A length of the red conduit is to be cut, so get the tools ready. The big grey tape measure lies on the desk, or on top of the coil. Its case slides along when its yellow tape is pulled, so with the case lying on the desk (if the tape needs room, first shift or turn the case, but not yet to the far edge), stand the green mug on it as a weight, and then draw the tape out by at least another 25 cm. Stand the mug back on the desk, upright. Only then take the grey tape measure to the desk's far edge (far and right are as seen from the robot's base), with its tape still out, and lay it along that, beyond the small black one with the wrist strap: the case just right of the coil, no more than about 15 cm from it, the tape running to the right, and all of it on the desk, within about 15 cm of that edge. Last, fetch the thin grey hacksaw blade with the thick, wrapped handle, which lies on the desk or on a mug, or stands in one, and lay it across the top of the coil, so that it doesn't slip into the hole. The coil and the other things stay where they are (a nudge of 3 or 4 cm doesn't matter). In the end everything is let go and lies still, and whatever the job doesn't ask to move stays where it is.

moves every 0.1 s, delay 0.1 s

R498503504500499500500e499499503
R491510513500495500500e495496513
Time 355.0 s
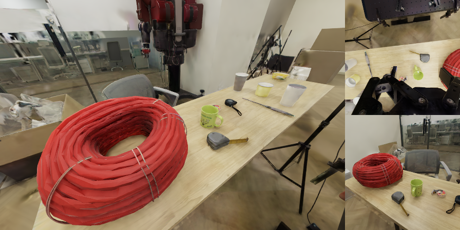C535 R585473324505600496408503461084e627409217

R481523528500490501500e488493528
R469539544500483501500e480490546
R458557557499478501500e471489564
R448575565498474502500e462492579
R441590569498470502500e455498591
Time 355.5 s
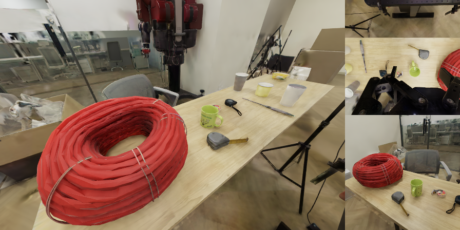C535 R577484335504600499415503447084e623407226

R438602569498468502500e449507598
R454575550498476502500e461509575
R454581546498476502500e459517575
R454588542499474503500e458525573
R451601540500471504500e455534576
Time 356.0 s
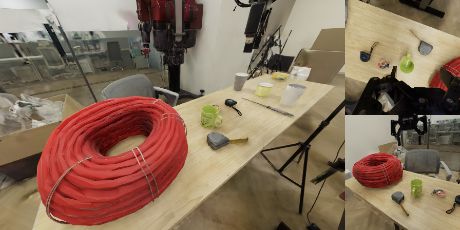C535 R557521355503600499440502420084e606410257

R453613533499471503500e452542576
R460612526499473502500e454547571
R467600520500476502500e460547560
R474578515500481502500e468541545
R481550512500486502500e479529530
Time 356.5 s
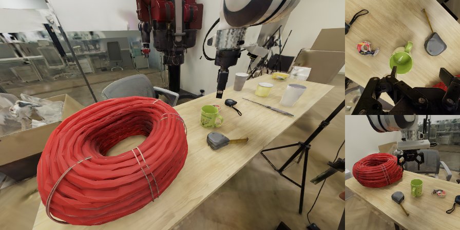C535 R545561360502600499468500405084e592422278

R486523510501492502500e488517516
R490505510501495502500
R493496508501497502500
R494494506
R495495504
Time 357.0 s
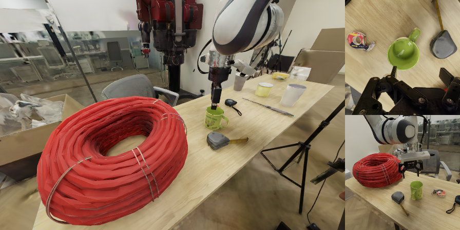C535 R542568362502600500474500403084e588428284

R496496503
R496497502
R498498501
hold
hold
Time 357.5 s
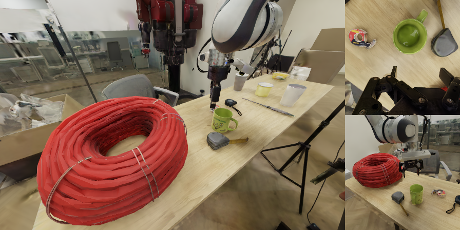C535 R541567363500600500476500403084e588428284

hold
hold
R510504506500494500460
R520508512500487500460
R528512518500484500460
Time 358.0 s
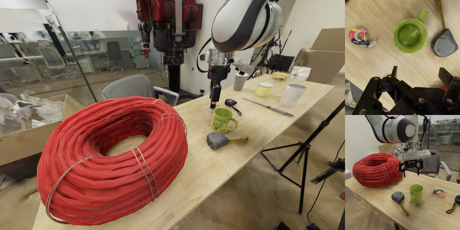C535 R542567364500600500481500402072e589428284

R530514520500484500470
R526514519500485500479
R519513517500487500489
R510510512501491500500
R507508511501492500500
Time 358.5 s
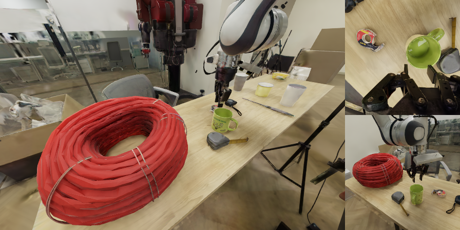C535 R552570369500600499496499400042e592430288

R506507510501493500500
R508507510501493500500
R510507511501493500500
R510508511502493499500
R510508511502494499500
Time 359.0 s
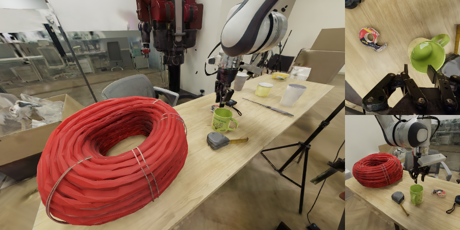C535 R554572371499600498505498400042e593431290

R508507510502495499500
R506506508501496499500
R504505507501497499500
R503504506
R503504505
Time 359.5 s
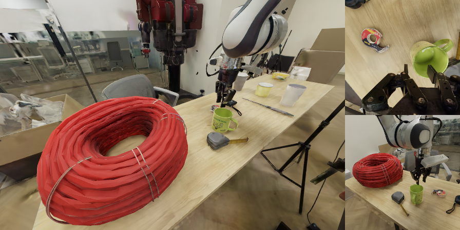C535 R555572372500600499509499400042e594432291

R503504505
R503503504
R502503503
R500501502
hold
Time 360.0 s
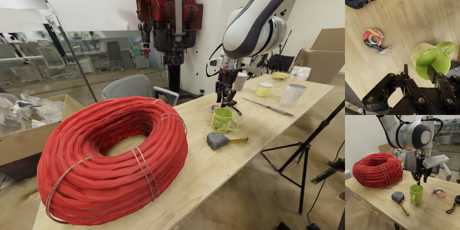C535 R556573373500600499511499401042e594432292

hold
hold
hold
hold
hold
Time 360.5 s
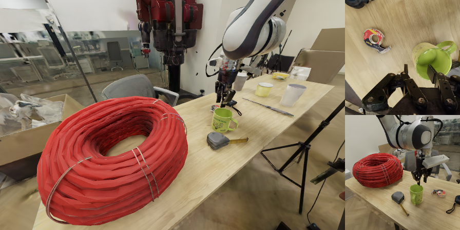C535 R556573373500600499510499401042e594433292

R501511499
R501521500
R501526500
R501528500
R501525501
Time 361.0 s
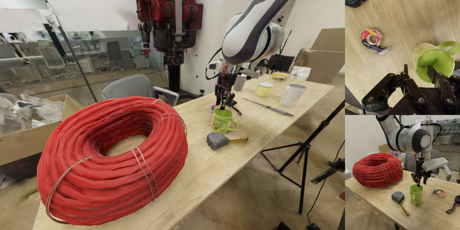C535 R556579373500600499510499400042e593435294

R501520503
R501515503
R501512504
R502508503
R502507503501500500490
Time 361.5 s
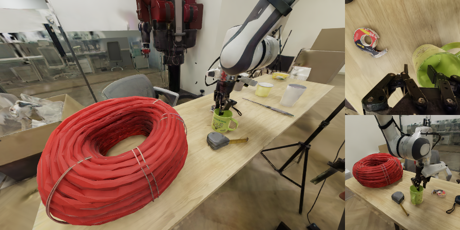C535 R556585373500600499510499400042e592439297

R502507503501500500490
R502503502500500500482
R503499502500500500490
R503498502500500500469
R503498502500500500478
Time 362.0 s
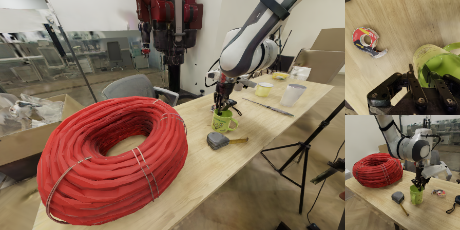C535 R556586373500600500510500400021e592440297

R502499501500500500480
R502499500500500499489
R502499499500500499494
R502499499500500499494
R502499499500500499494
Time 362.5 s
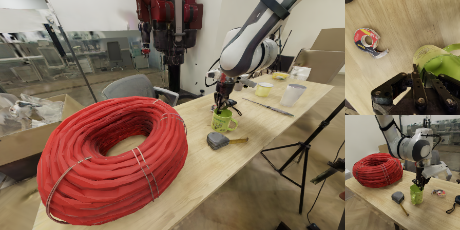C535 R556586374500600500510500400006e592440297

hold
hold
hold
hold
hold
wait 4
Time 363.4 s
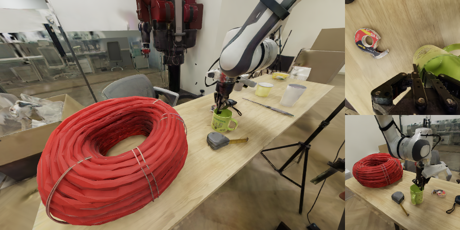C535 R556586374500600500509500400006e592439296

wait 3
R500485499
R500471499
R496449492499503501494
R491430484500505501494
R484436471500508501494
R479449458500509502494
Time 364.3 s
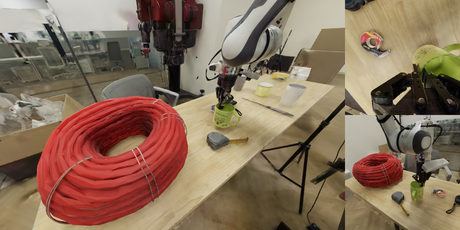C535 R556573373502600500506500400006e593433291

R476466449500510502494
R481481457500508502494
R481489460500508502494
R482493466501507503494
R482494470502507503494
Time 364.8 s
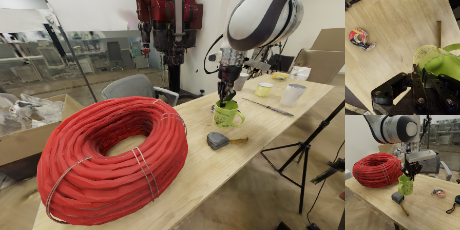C535 R551566358503600498497498400006e593424281

R482494474502506503494
R483493478502506503494
R486492486502504503494
R489495492502504503494
R491498496502503504494
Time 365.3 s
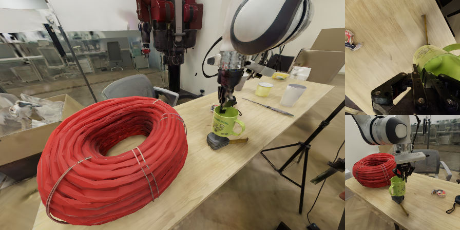C535 R547567347503600498491498400006e592422277

R491501499502503504494
R490502499502503504494
R489503499502503503494
R488504499502503503494
R487505500502502503494
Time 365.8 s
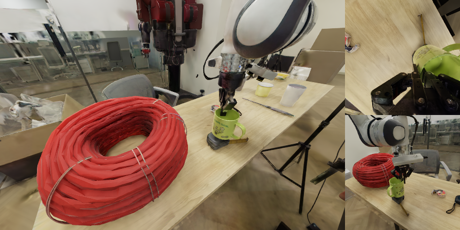C535 R548569345503600498489498401006e592422277

R488504502502502503494
R489502504502501503494
R490500506502501503494
R491499506502501503494
R490499506502501503494
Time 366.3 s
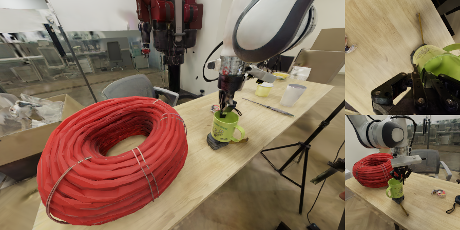C535 R547570344503600498488498401006e591422277

R490499506502501503494
R491499505502501503494
R493500503
R495500501
R497500500
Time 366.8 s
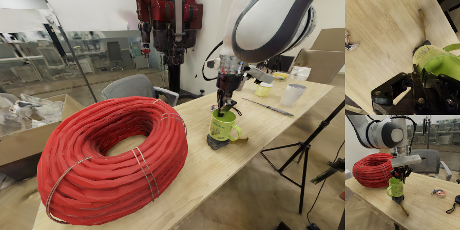C535 R545570346501600500487500401006e591422277

R499500500
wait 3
R500505500
R499509500
R499512499
R499511499
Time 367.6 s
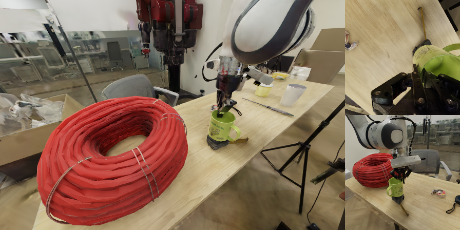C535 R545571346500600500487500401006e590422278

R499511500
R499510500
R499509501
R499508501
R498505502
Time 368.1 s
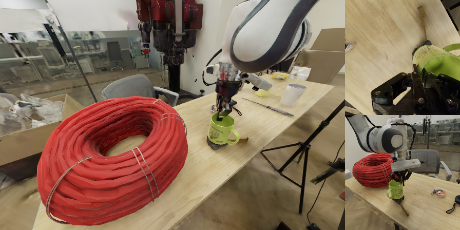C535 R545575345500600500487500401006e589424280

R498503502
R498501502
R499500502
R499500501500499500530
R499501501500499500530
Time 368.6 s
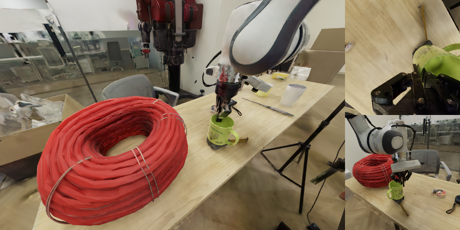C535 R545575345500600500487500401007e589425280

R499501501499499500529
R500502499499499500520
R501502498499499499511
R502503498
R502503498
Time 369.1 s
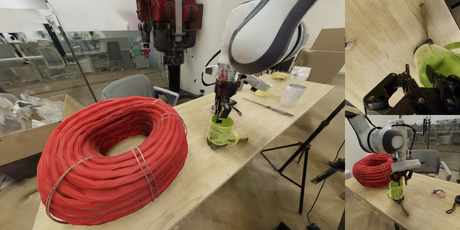C535 R544575346500600501487501401037e589425280

R502502498
hold
hold
hold
hold
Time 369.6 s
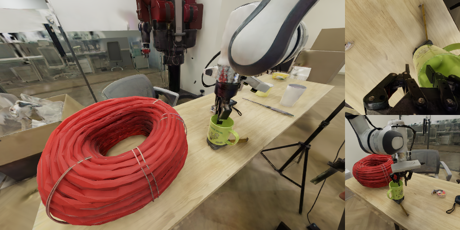C535 R544576345500600500487500401037e589425281

hold
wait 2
R501489500
R501478500
R502463500
R503450499500499500500
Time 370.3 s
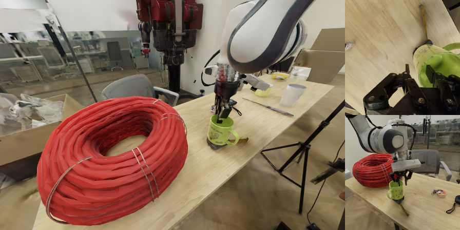C535 R544573346501600499487499401037e590424279

R516451493501496501500
R529457488501493501500
R535470484500493501500
R543488479500493501500
R545502478500492501500
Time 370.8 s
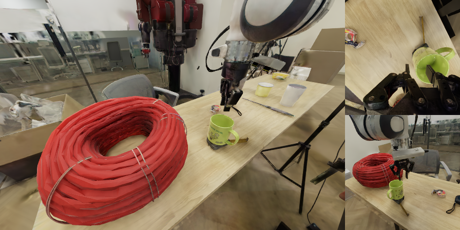C535 R550560346501600500494500400037e596417272

R544510477500492501500
R541519480501492502500
R539524482502492502500
R536525485502493502500
R528529488502494502500
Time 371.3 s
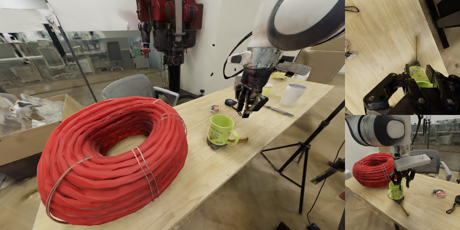C535 R566567339502600498506498400037e600416271

R521530492502495502500
R514530495502497502500
R510528497502498502500
R508524499502498501500
R506516500
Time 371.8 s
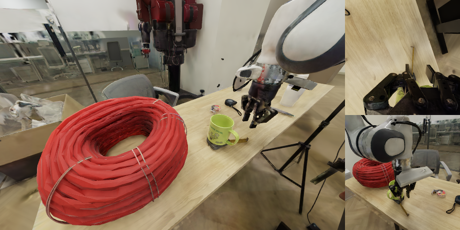C535 R572577336501600498511497401037e600419276

R505513501503500501500
R504510503503500501500
R504510503503500501500
R504511503
R503512503
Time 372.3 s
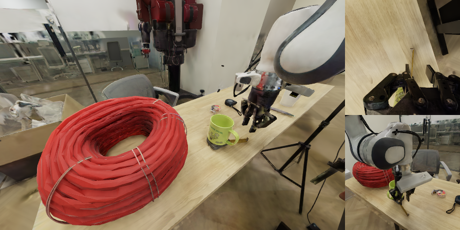C535 R572580336501600498512498401037e599421279

R503512503502499501500
R503509504
R503506505
R502503506503500501500
R502502505503500501500
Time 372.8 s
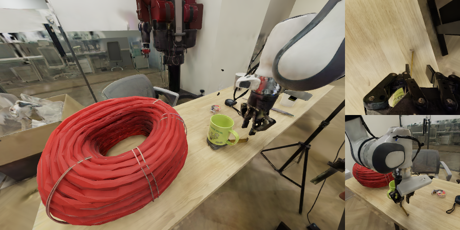C535 R573583336501600498513498401037e598422281

R502502504
R502501501
R502501500
hold
R501499498
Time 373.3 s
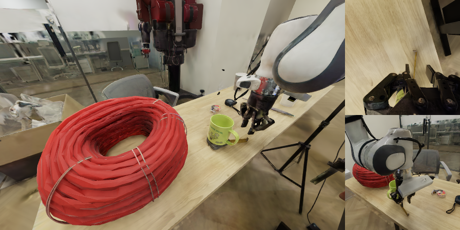C535 R573584337500600500513500401037e598423282

R501499498
R501499498
R500499498
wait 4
R500511499
R499524499500502500500
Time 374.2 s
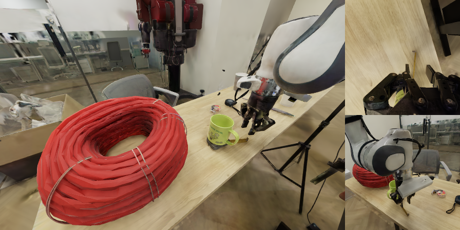C535 R573584337500600500513500401037e598424283

R499533499
R499540499
R498540501
R497538504
R496527506
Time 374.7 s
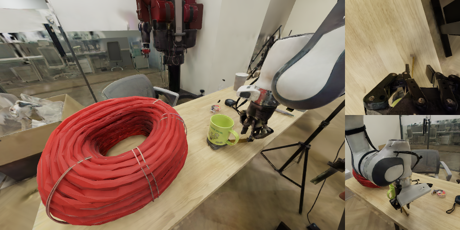C535 R574594334500600500513500401036e595429288

R496518507
R496510507500502500492
R496506507500502500492
R497505506500502500489
R497505504
